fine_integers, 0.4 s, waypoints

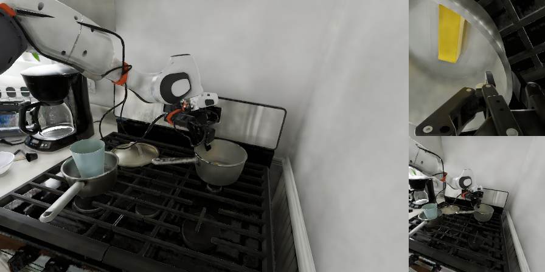R 765 -347 108, 18 -28 -94, 39 90 -19, 27. Camera 123 -601 486, 83 34 -43, 42 -90 11
76523,-34732,10799,5401,28356,-3519,2667

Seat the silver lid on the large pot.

76109,-35423,11485,5985,28315,-3887,4210
